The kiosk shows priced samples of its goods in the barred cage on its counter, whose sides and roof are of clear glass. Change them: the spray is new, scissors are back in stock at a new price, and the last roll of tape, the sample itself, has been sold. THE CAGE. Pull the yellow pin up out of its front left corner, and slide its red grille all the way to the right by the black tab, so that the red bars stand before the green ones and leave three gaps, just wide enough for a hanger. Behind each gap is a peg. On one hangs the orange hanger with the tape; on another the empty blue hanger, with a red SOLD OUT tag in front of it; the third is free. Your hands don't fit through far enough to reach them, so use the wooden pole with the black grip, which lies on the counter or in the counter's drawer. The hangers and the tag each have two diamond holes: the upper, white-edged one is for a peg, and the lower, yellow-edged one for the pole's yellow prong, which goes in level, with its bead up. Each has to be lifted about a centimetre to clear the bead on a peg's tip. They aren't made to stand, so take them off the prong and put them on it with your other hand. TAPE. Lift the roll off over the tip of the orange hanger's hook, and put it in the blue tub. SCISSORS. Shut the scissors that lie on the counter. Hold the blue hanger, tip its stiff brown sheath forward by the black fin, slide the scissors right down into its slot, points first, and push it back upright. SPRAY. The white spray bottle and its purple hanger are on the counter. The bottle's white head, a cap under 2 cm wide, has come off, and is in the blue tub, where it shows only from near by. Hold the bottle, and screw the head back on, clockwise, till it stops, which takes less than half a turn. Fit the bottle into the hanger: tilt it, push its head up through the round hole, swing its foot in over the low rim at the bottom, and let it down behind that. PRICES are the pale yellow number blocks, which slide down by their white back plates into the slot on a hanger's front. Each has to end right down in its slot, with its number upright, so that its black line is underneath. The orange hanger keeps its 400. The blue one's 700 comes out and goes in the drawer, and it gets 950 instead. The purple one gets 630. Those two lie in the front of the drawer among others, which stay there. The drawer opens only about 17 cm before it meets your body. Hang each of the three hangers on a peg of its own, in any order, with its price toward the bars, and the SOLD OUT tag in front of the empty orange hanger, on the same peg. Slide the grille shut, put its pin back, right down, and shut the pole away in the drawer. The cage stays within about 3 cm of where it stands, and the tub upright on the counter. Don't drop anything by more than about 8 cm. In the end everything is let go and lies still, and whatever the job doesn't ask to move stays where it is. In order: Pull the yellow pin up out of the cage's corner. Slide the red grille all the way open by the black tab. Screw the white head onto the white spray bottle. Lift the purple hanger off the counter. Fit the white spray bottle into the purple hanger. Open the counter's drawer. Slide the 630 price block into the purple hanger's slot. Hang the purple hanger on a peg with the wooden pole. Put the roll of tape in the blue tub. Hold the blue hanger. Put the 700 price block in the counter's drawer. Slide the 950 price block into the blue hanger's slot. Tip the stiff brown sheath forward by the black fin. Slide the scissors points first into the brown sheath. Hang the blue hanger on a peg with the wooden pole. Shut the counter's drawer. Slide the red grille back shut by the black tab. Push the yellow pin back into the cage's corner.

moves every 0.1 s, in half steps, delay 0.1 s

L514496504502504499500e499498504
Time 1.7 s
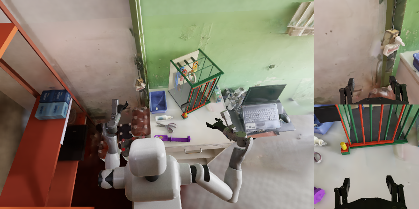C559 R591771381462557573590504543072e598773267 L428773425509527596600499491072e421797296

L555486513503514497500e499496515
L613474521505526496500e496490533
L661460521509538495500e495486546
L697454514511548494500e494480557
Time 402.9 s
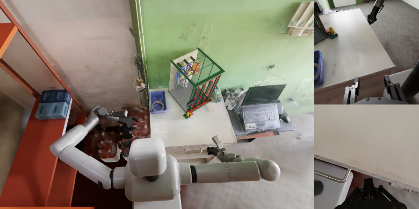C559 R593825348469577556592509538000e614699284 L463775374589542485483500401051e373717315

R476430479509534552500e489484449
R485418486515536552500e489488443
R494412494521536550500e486492439
R503418497523534543500e488498445
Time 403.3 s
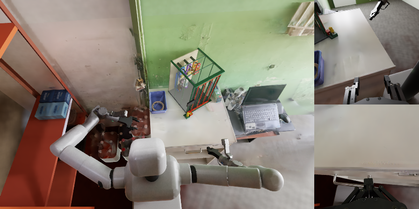C559 R589810345459557571589541518000e612696274 L463775374589542485483500401051e373717315

R509434497522528533500e489502455
R507460496513518519500e492502471
R503486495504506507500e496500487
R499496496
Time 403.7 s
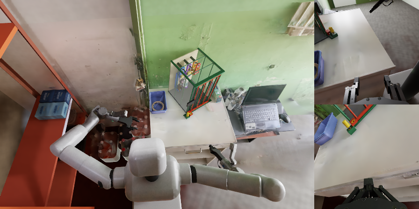C559 R590798345462539584582557511000e611697267 L463775374589542485483500401051e373717315

hold
R501502496
R501502496
R501502497
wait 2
R491504510500494500500e504506505
R464512538503478495500e516524516
R431518578508456487500e529550535
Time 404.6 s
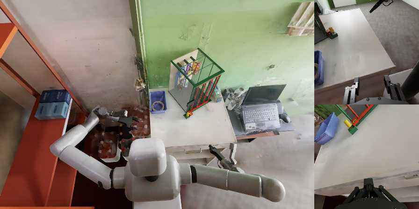C559 R587799347457540581582555516000e612700269 L463775374589542485483500401051e373717315

R413516616514444478500e534570552
R410506647523442469500e534582564
R418488669531448462500e528588575
R432468679539460459500e517584576
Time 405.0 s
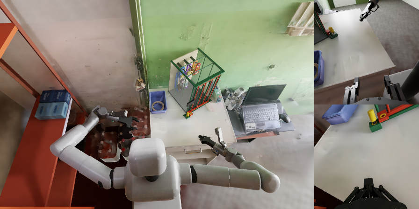C559 R569803374437543564577532555000e618713279 L463775374589542485483500401051e373717315

R447448674540472463500e509572571
R463442646534484469500e501556559
R480452596524494483500e500532536
R491474541511500494500e499512515
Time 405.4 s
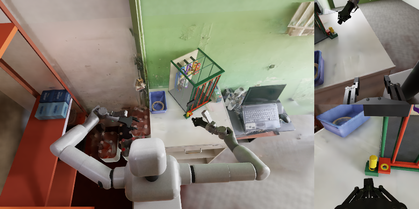C559 R562794402437542565572501569000e619725290 L463775374589542485483500401051e373717315

R499494511
hold
hold
hold
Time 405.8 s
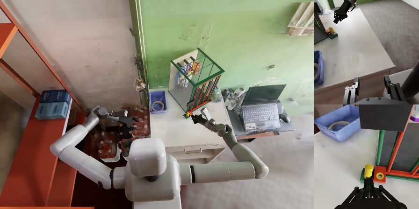C559 R562793403438543566573500569000e619726292 L463775374589542485483500401051e373717316

L506502504501498502500e501500502
L520506514e506502511
L542508524503496501500e515506525
L563516536505492503500e520512535
L582520542507490502500e527520543
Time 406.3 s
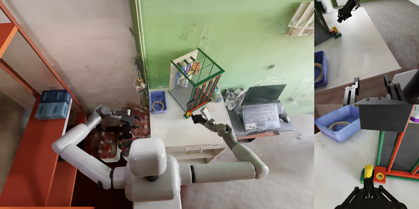C559 R562793403438542566573500569000e619726292 L470777380589544490488503401051e376718320

L603520543506490500500e535528554
L620518544506490498500e543538559
L633516544507486496500e550548559
L641510543508484491500e555556557
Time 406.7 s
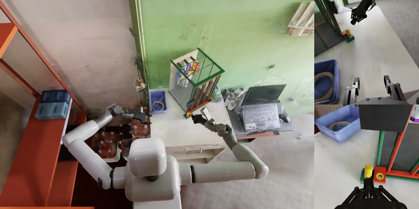C559 R562793403438542566573500569000e619726292 L493781390590544502498508400051e384725331

L647502535508482487500e562564553
L648494532508480485500e566572545
L641484524503478484500e570578538
L630474523500474481500e571580529
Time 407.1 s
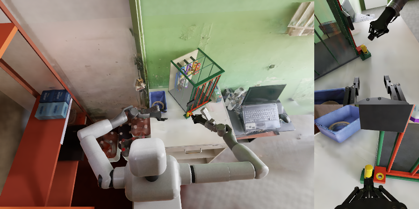C559 R562793403438542566573500569000e619726292 L522780398592535519515513402051e397738340

L615468522499474479500e570580519
L596466522497472480500e569576510
L578464524495472479500e564572502
L560468520494474481500e560564497
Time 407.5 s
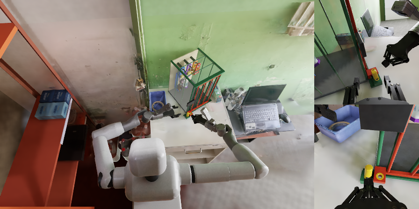C559 R562793403438542566573500569000e619726292 L542773404590523538537509407051e410753343

L542476519491476486500e552556493
L529480518492480488500e544544492
L518484515494484489500e531532492
L508494510496490495500e519520494
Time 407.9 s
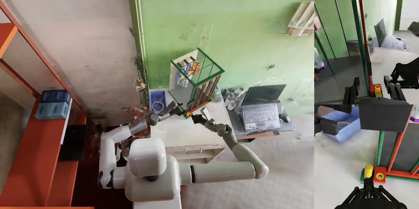C559 R562793403438542566573500569000e619726292 L549768408585517550551501414051e419762342

L503498503e508510497
hold
hold
hold
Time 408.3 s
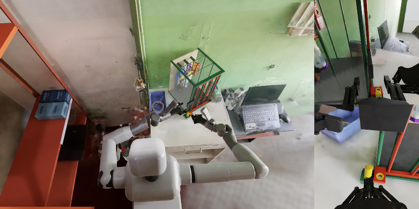C559 R562793403438542566573500569000e619726292 L549768408584517552552500415051e420763341

hold
R500500500500500500533 L500500500499500498479
R500500500500500500533 L500500500500500500479
R500500500500500500526 L500500500500500500486
R500500500500500500507
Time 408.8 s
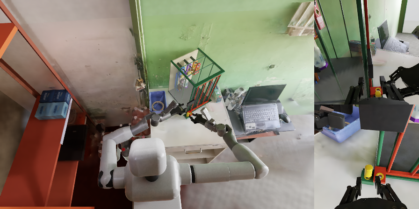C559 R562793403438542566573500569030e619726292 L549768408584517552552500415033e421764341

hold
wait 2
L511500507
L521500512
L515500508
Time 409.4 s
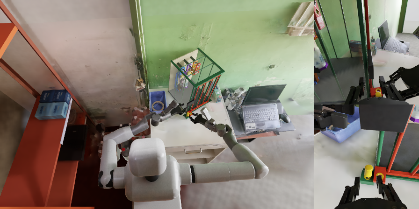C559 R562793403438542566573500569033e619726292 L551768410584517552553500415031e422763342

R495504504498500501500 L513500508
R492508509497500499500 L517502511
R492506509 L518500509
R492504509497500499500 L515502508
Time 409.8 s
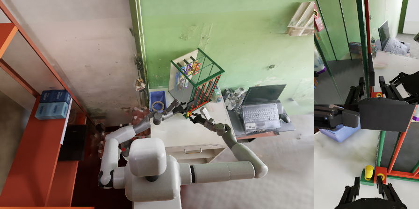C559 R561794404438543565573500569033e619727293 L554768411584517552553500415031e425763343

R492506509 L515502508
R493504511497500499500 L515502508
R496504508 L512502504
R494504508 L505504503500500500469
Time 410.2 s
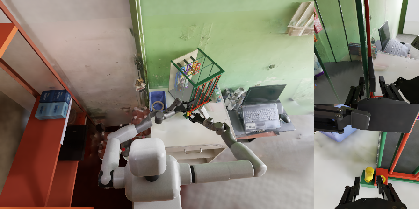C559 R559795406438546564573501569033e619728294 L557768413584517552553500415031e428762343

R494506508 L502504499500502500469e498486507
R494508506 L501504497501502502482e496486508
R494506506 L500504500501500502490
R494506506497500499500 L500504500499500503490
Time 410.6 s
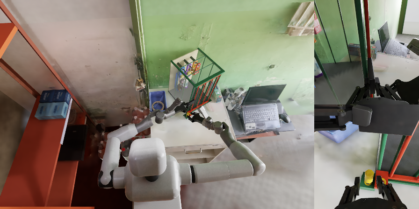C559 R558796407439545564573501569033e619729296 L557768413584516551552500415011e429760344

R496506506 L500504500498500501490
R496504508
R496504506
R496506506
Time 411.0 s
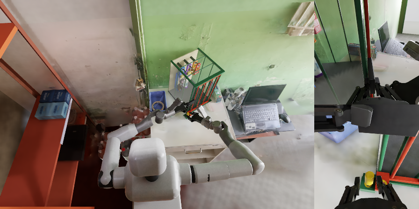C559 R557797408439547564573501569033e618730297 L557768413584517551552500415011e429760344

R496506506
R496506506 Le496488506
R496506506 Le496486506
R496506506
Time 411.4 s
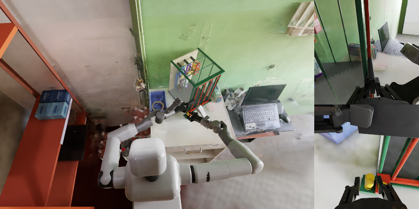C559 R556798409439546564573501569033e618731298 L557768413584517551552499415011e428760344

R496506506
R497504505
R499502503500500500467
R500502500500500500467
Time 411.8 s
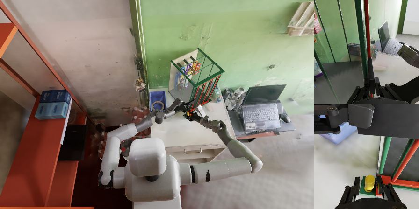C559 R555799410439546564573501569021e618732299 L557768413584517551552500415011e428759345

R500502500500500500480
R500502500500500500483
R500502500500500500483
R500502500500500500483
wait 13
R500496500
R501492502
R501488502
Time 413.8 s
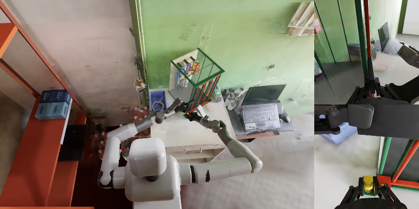C559 R555799410439546564573501569018e618732299 L557768413584517551552500415011e428759345

R500484500
R500478500505498503490
R502474499508498504490
R502476499505500503490
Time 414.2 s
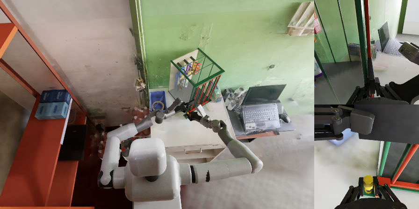C559 R555796410438545564572501569018e618731299 L557768413584517551552500415011e428759345

R501476497503500503490
R499472498
R500470500
R498478501
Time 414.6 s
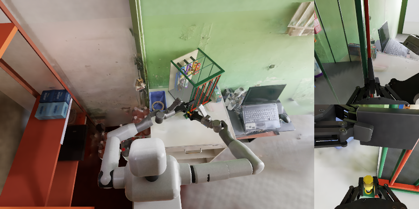C559 R556792410438543565572501569018e618730297 L557768413584517551552500415011e428759345

R498488501
R500494500
R500494500
R500494500
R500494500
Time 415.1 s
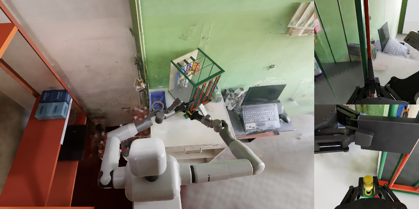C559 R556791410437543565572500569018e619730297 L557768413584517551552500415011e428759345

hold
hold
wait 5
L492504496
L487504492
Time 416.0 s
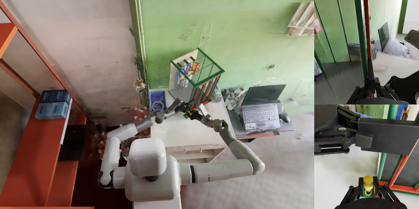C559 R556790410437543565572500569018e619729296 L557768413584517551552500415011e428759345

L484504491
L484504491
L484504491
L484504491
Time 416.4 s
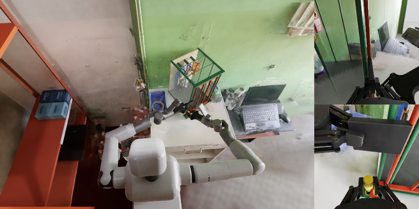C559 R556790410437543565572500569018e619729296 L554768411584517551552500415011e425760344

L489504493
L490504495
L487504494
L489504493
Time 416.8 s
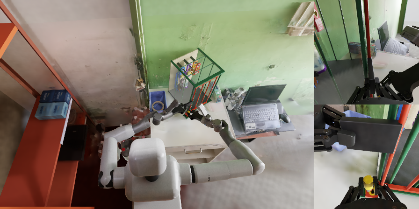C559 R556790410437543565572500569018e619729296 L552768410584517551552500415011e422760343

L489506493
L487506492
L489506493
L495506497
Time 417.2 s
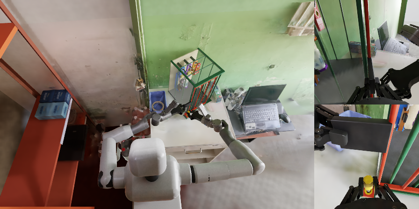C559 R556790410437543565572500569018e619729296 L550768409584516552552500415011e421760343

L495506497
L495506497
L497506499
L497506499
L497506499
L497506499
L497506499
L497506499
L497506499
L497506499
L497506499
L497506499
R498502501505500503490 L497506499
R496504499508500504490 L497506499
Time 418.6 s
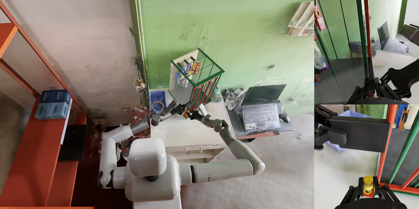C559 R555790410437542566572500569018e619729296 L550768409584516552552500415011e420760343

R499516496 L497506499
R499516498 L497506499
R500516500 L497506499
R500516500 L497506499
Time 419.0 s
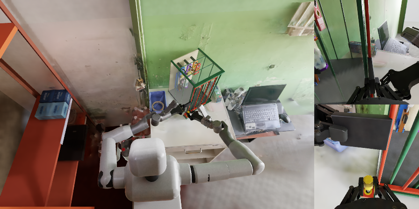C559 R555792410437540566572499569018e619730297 L550768409584516552552500415011e420760343

R497510499 L497506499
R500512500 L497506499
R500514500 L497506499
R502516499 L497506499
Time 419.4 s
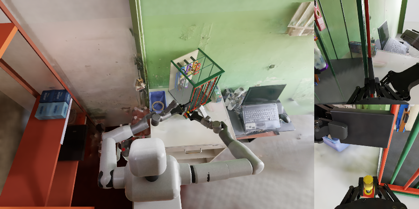C559 R555793410436539567572499569018e618731297 L550768409584516552552500415011e420760343

R502518499 L497506499
R503522497 L497506499
R503522497 L497506499
R503522497 L497506499
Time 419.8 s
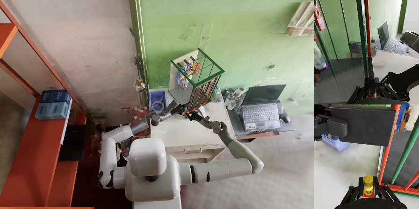C559 R555795410436539566572499569018e618731298 L550768409584516552552500415011e420760343

R502516499 L497506499
R504514499 L497506499
R504514499 L497506499
R502514499 L497506499
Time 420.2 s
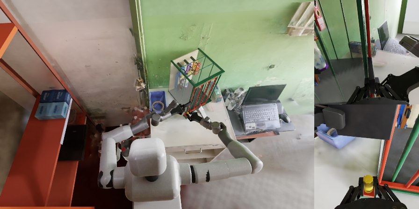C559 R555796410436539566572499569018e618732299 L550768409584516552552500415011e420760343

R502514499 L497506499
R502510499 L497506499
R502508499 L497506499
R502508499 L497506499
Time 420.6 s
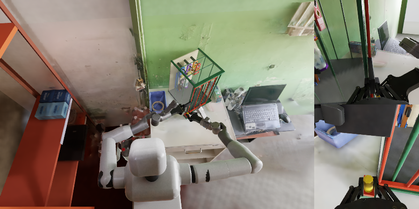C559 R555797410436539566572499569018e618732299 L550768409584516552552500415011e420760343

R502508499 L497506499
R502508499 L497506499
R502508499 L497506499
R502508499 L497506499
R502508499 L497506499
R502508499 L497506499
R502508499 L497506499
R502508499 L497506499
R502508499 L497506499
R502508499 L497506499
R502506499500502500516 L497506497499500503520
R502504499500502500516 L495504497499500503520
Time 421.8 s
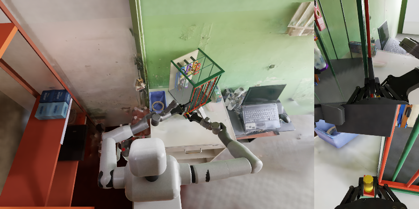C559 R555797410436539567572499569019e618732299 L550768409584517552552500415012e420760343

R501502497500500500514 L497502497500500500517
R499496498
hold
hold
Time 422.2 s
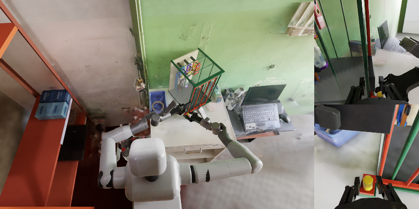C559 R555798410437539567572499569033e618732299 L549769409584517552552500415030e419760343

L489498493
L478494486
L474494486
L476494485
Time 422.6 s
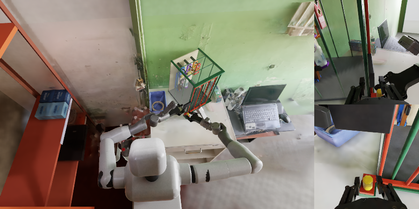C559 R555798409437539567572499569033e618732299 L546768407584517551552500415030e416760342

L484494491
R503496497 L483494489
R506492494 L478492486
R508490493 L474492486
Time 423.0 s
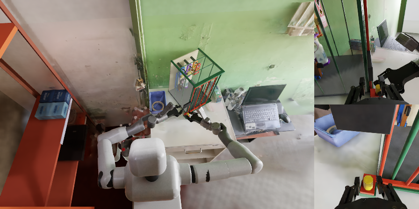C559 R556797409437539567572499569033e618732298 L543767404584517551552500415030e412761340

R508490493 L474492486
R508490493 L474492486
R506492494 L480494490
R508488491 L492496494
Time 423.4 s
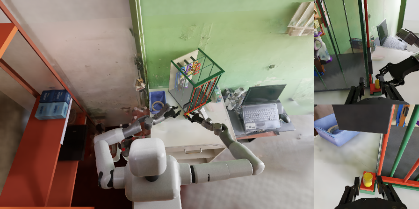C559 R557796407437539567572499569033e619730296 L537766401584517552552500415030e407760338

R511486488 L499496498
R513484489
R511486490
R511488490
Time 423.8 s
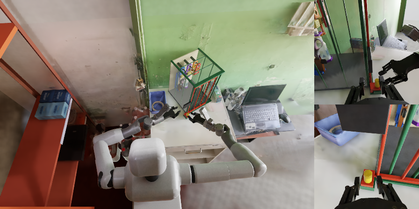C559 R559793405437539567572499569033e619728294 L537766401584517552552500415030e406760338

R510488492
R508490493
R506490494
R505492496
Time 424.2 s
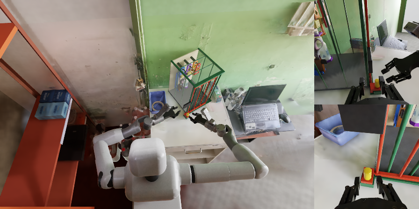C559 R561791403437539567572499569033e619725291 L537766401584517552552500415030e406760338

R505492496
R505492496
R505492496
R505492496
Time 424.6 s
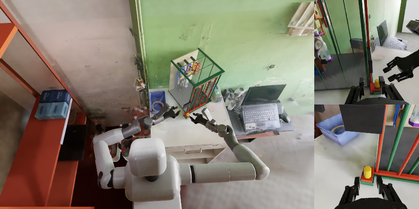C559 R562790402437539567572499569033e619724290 L537766401584517552552500415030e406760338

R505492496
R506492498
R503492497
R503492497
